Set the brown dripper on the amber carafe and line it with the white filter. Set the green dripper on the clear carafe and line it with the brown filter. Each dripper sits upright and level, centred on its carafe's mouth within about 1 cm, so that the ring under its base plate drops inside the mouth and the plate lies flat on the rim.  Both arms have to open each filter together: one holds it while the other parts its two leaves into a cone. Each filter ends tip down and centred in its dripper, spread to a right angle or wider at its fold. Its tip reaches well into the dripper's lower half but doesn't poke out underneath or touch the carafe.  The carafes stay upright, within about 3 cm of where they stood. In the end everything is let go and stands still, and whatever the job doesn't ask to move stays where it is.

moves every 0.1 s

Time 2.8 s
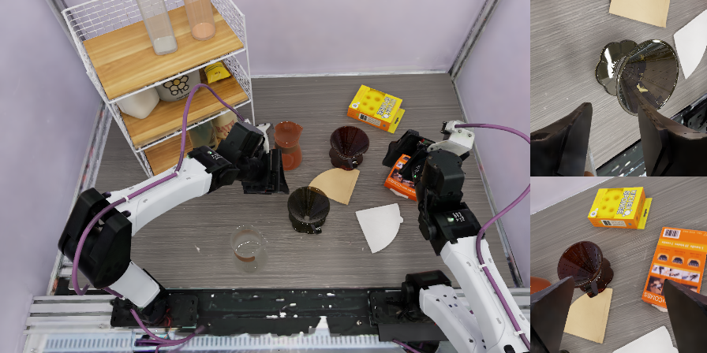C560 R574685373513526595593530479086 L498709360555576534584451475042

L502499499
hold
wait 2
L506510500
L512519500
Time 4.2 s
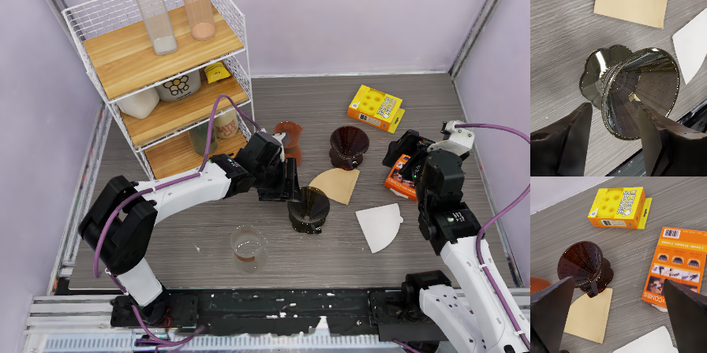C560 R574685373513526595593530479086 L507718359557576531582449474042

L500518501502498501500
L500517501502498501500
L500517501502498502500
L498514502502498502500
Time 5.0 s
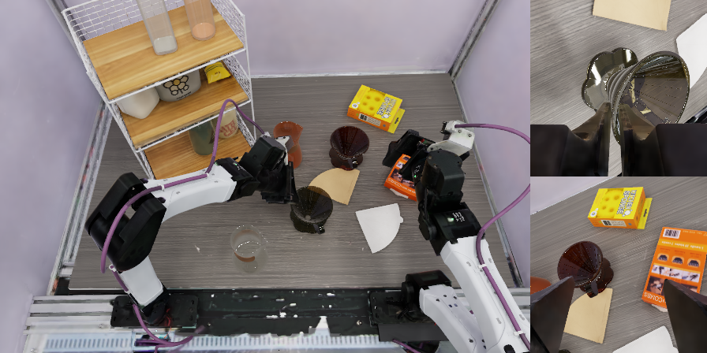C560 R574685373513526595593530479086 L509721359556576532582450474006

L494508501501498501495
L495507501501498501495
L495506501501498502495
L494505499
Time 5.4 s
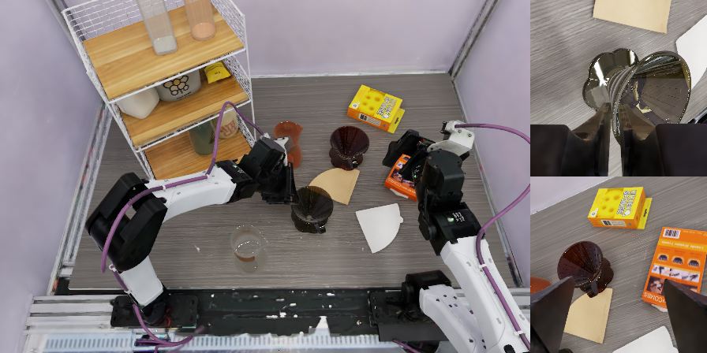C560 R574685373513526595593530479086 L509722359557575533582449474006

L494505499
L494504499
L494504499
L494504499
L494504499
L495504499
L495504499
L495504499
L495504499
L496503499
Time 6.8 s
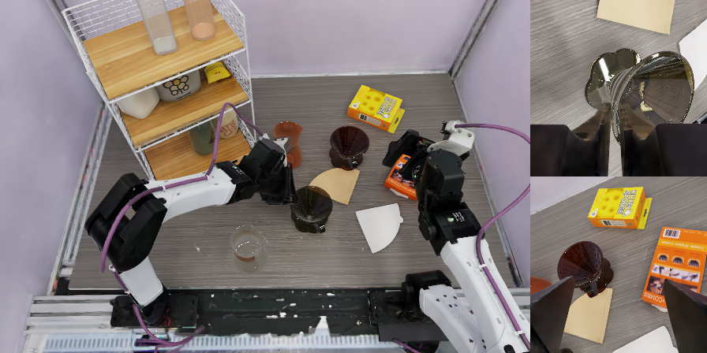C560 R574685373513526595593530479086 L509723359556575534583450475006

L499501499
hold
hold
hold
L500501498
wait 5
L498480497
L496459494
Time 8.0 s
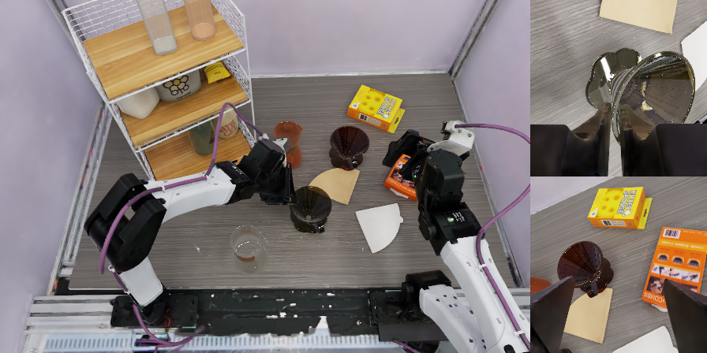C560 R574685373513527595593530479086 L507722359554577534584452475006

L491441488
L492423486501501496495
L504428494504501490495
L509419497506501487495
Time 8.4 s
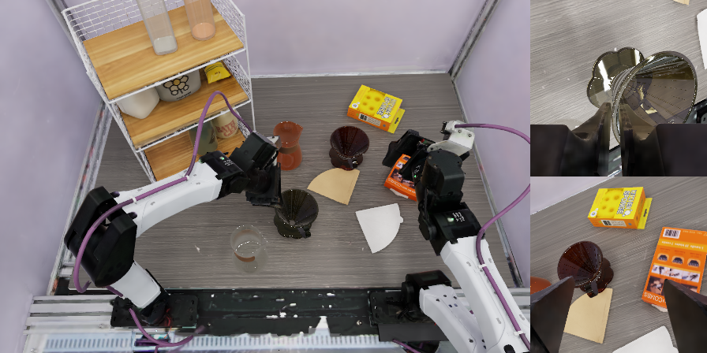C560 R574685373513527595593530479086 L498712353545584531589460478006

L510417496506501486495
L503412492505501487495
L508423495505502485495
L503422492506502485495
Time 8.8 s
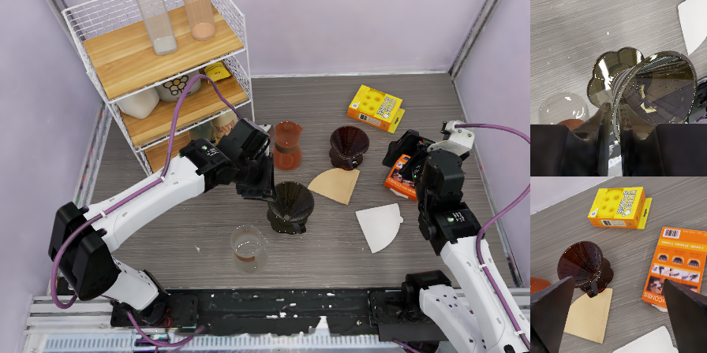C560 R574685373513527595593530479086 L494697349545584531589460478006

L497435489505502486495
L490440485504502487495
L488442485505501485495
L484448484505501484495
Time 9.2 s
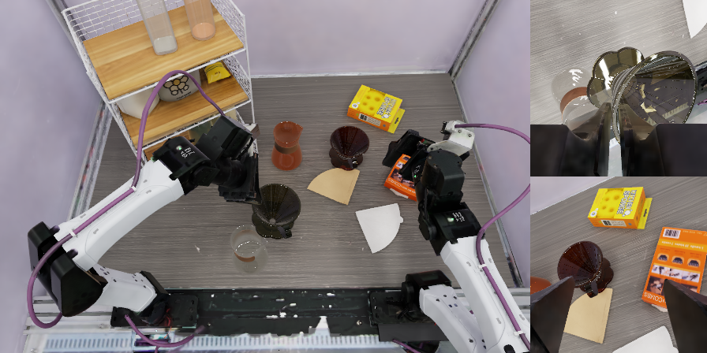C560 R574685373513527595593530479086 L485689343543585531590462478006

L485454484505502484495
L486463484505503484495
L495472489504503486495
L499480490503503487495
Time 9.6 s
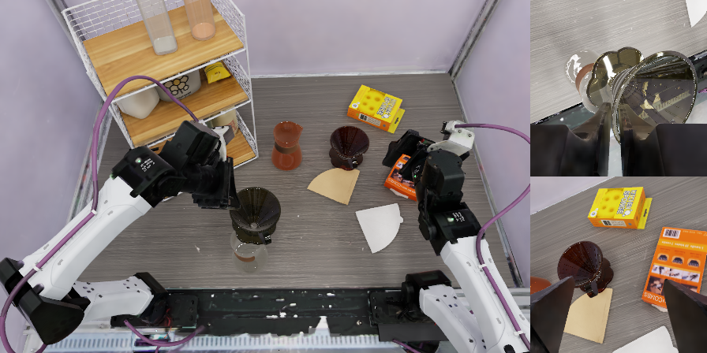C560 R574685373513527595593530479086 L475683337545583533589460478006

L504482494503503487495
L504482495503503486495
L505480497504503486495
L509477499505503485495
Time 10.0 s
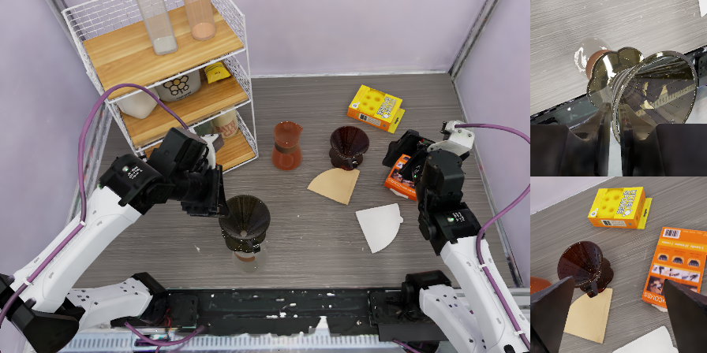C560 R574685373513527595593530479086 L470684334544584532589461479006

L512478500505503485495
L513479501505503486495
L513479502505503486495
L513479503505503486495
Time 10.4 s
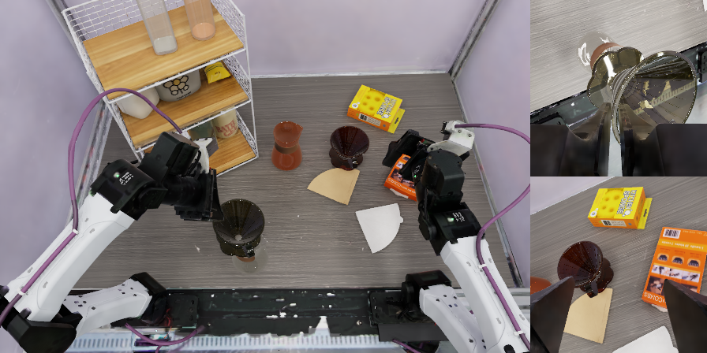C560 R574685373513527595593530479086 L467684331545584531589461478006

L514479504505503485495
L516479505505503485495
L519478506505503486495
L521477507505503486495
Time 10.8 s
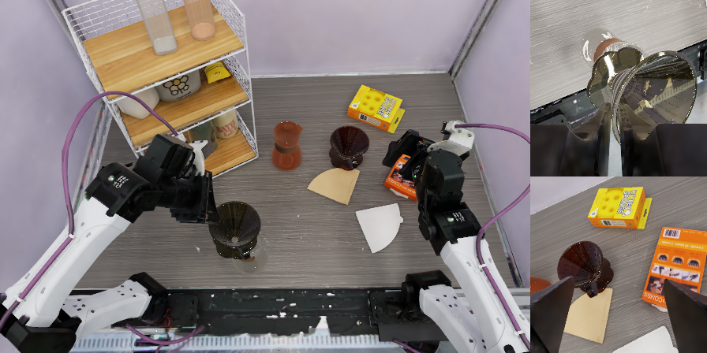C560 R574685373513527595593530479086 L466685330545584531589460478006

L522477508505502486495
L522477509505502486495
L522477509506502485495
L522477510506502486495
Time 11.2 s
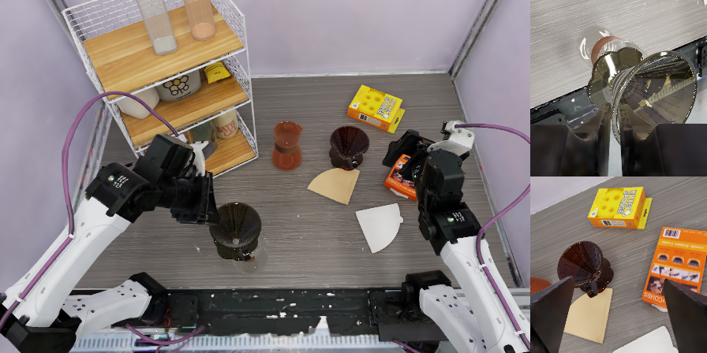C560 R574685373513527595593530479086 L466684330547583529588458477006

L520478510506501487495
L516480511506500489495
L512483510506500492495
L508487509505500494495
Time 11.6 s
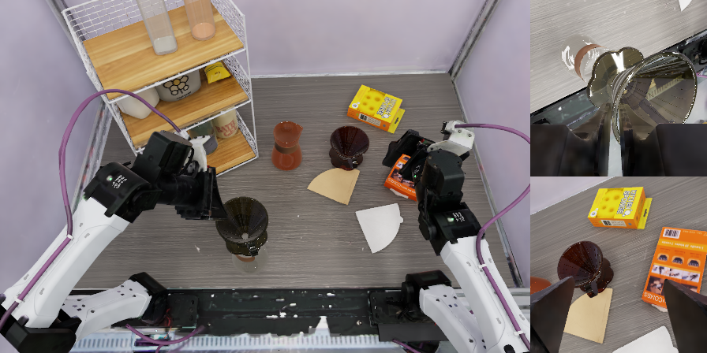C560 R574685373513527595593530479086 L470681331554578531584451475006

L504492506504500497495
L501497503
hold
L498501500
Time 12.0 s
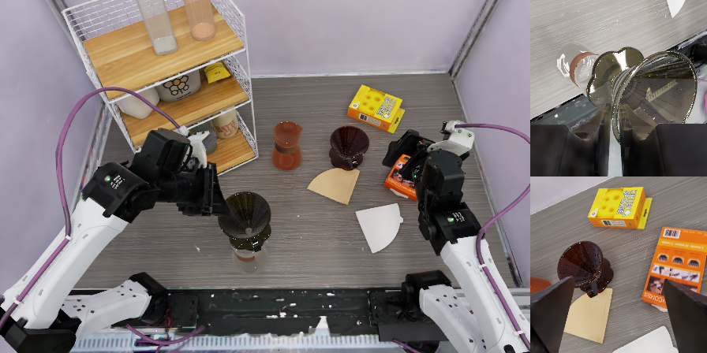C560 R574685373513527595593530479086 L471679333556576533583450474006

L498502500
L498502500
L498502500
L498502500
L498502500
L498502500
L498502500
L498502500
L499502500
L499502500
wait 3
L499510498498500501495
L498516497498500502495
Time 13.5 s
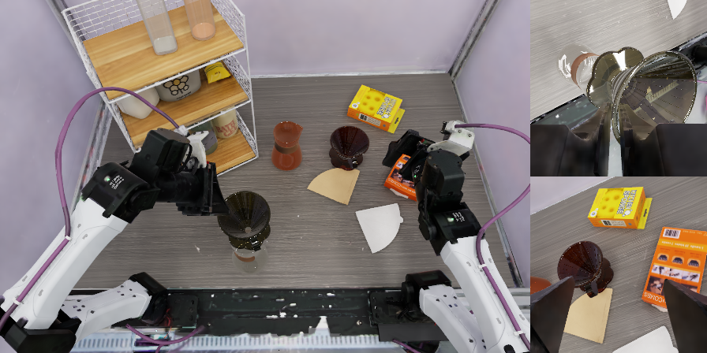C560 R574685373513527595593530479086 L471679333556576534583450474006

L498522497497500503495
L498524497497500503495
L500520500
L501517501
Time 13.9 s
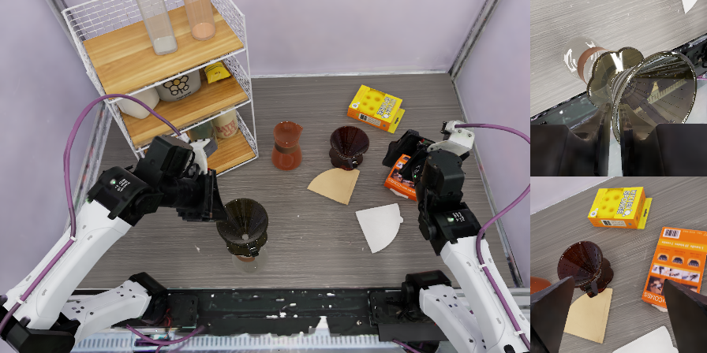C560 R574685373513527595593530479086 L470684332553579532585452476006

L502514502
L502514501
L502514502
L502513501
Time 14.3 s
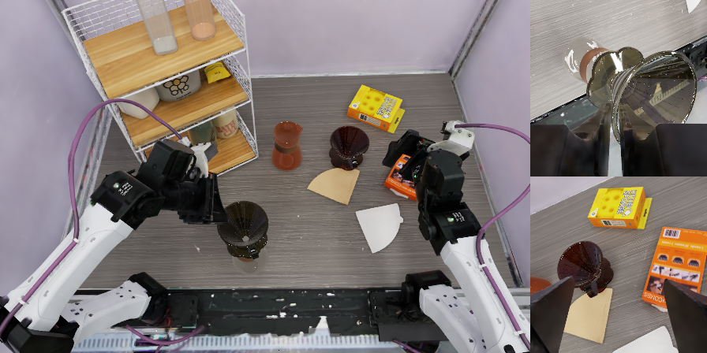C560 R574685373513527595593530479086 L470687331553579532585452476006

L502510501
L502507502
L502506502
L502506501
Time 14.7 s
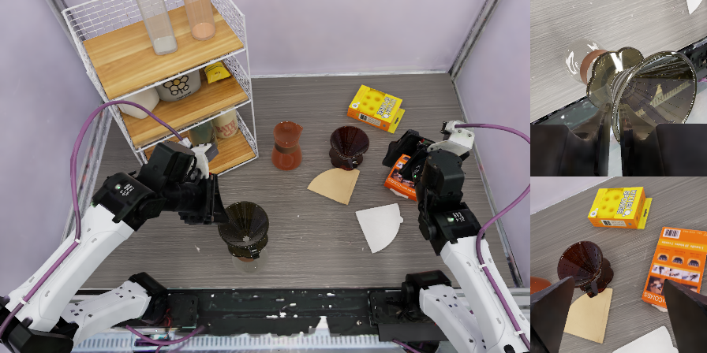C560 R574685373513527595593530479086 L470689332553578532584452476006

L501506500500501500525
L501503500500501500525
L501501500500501499522
hold
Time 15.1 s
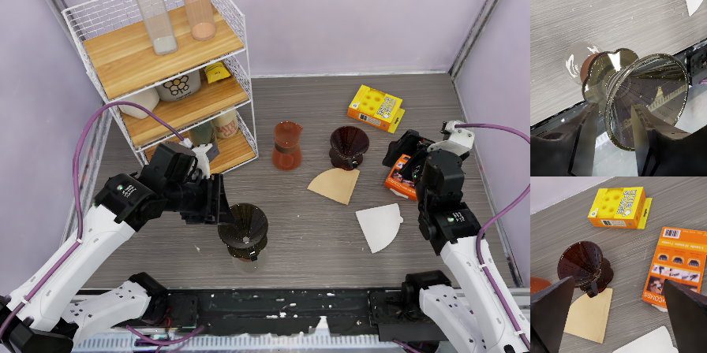C560 R574685373513527595593530479086 L470689332554578533584452476030

L500502498
L499502497
L499501498
L499501498
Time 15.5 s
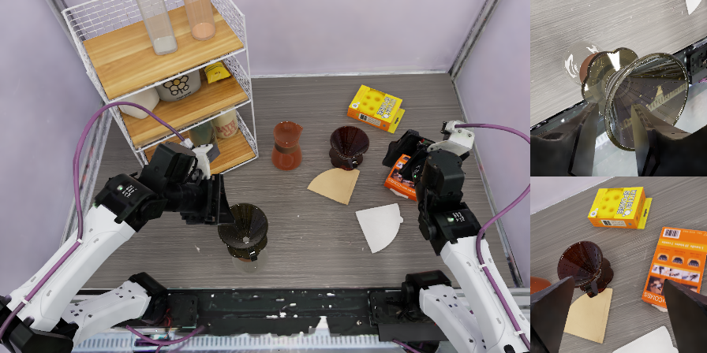C560 R574685373513527595593530479086 L471689332555577532584451475030

L499501498
L499501498
L499501499
L499501499
L499502499
L499501499
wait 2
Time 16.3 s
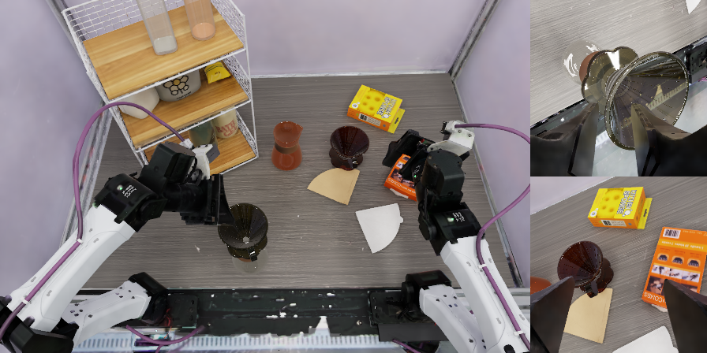C560 R574685373513527595593530479086 L470690332555577532584451475030

hold
hold
hold
R497507508494498504460 L494490501
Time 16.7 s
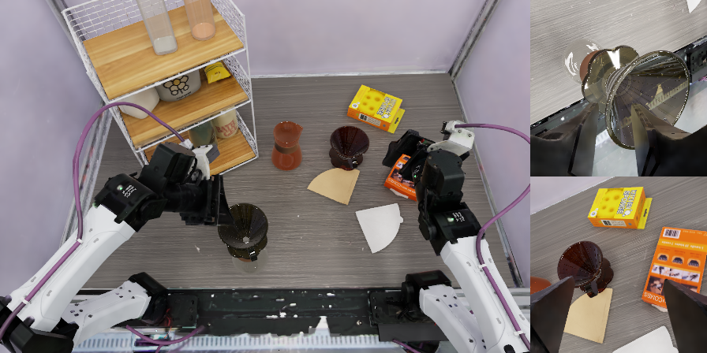C560 R574685373513527595593530479086 L470690332555578531584451475030

R495514516488496508460 L488479501
R492519524483493511466 L483469501
R490519527482492513493 L482459501
R487516525482491515500 L482459498502502499500
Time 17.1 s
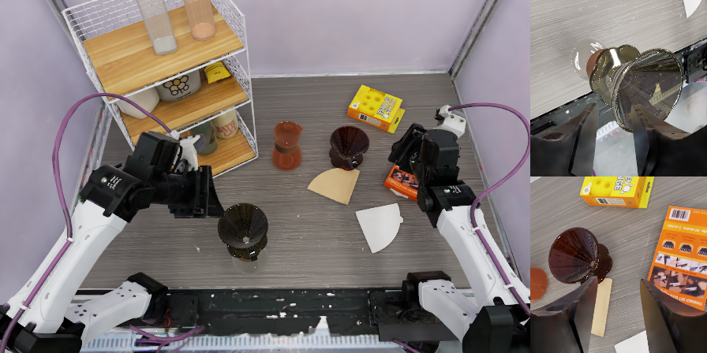C560 R573694380507546589592532476042 L465682334553578533585451478030

R485513523483491516500 L481462495501503500500
R485511524483491516500 L488474493500503500500
R486514523482491516500 L494484492499504500500
R486516520482492516500 L499493492499504500500
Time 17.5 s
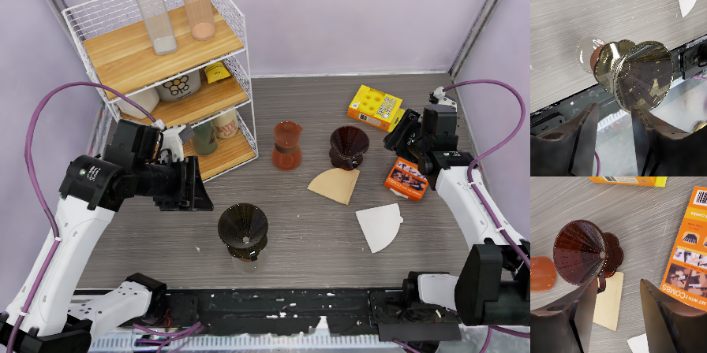C560 R570700389494562579589539476042 L461676333553578533585452478030

R488514516484493514500 L501495495500503500500
R489510512487494513500 L501493498
R491503506492495509500 L502492499
R493501505493496508500 L502492500
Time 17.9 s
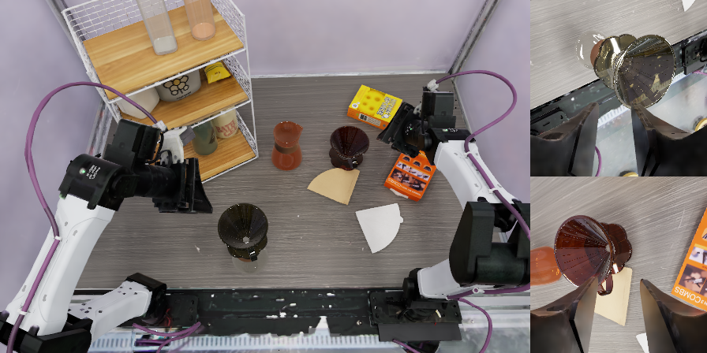C560 R568705393485570570586544475042 L461676332553579531585452477030

R494500505494497507500 L502494500
R496500507494498507500 L501497500
R497502507493498506500
R497502505493498506500
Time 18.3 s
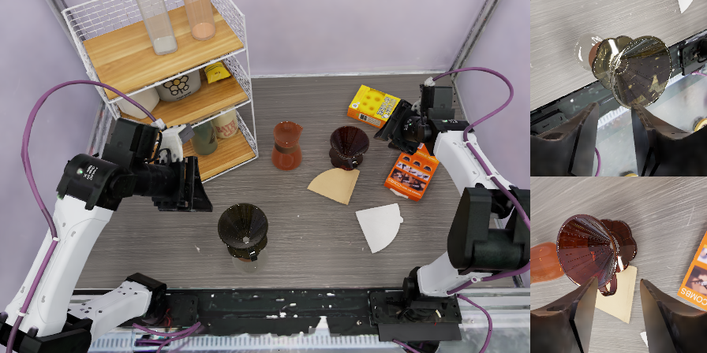C560 R566706395479573565585546475042 L461674333554578532584452476030

R497501506494498506500
R497500505495498506500
R498499502496499504500
R498497501497499503500
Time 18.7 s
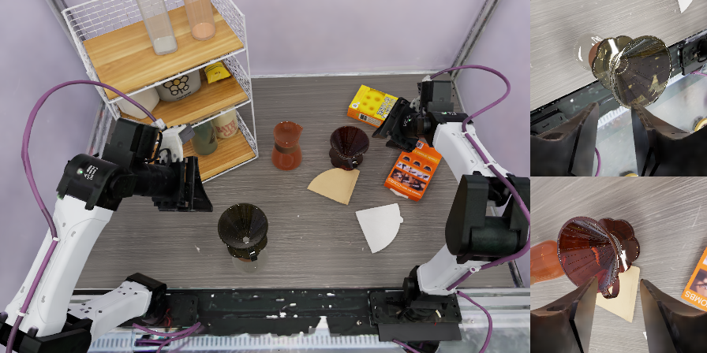C560 R565708397476576560584548474042 L461674333554578532584452476030

R499495499
R499495500
R499496500
R500496500
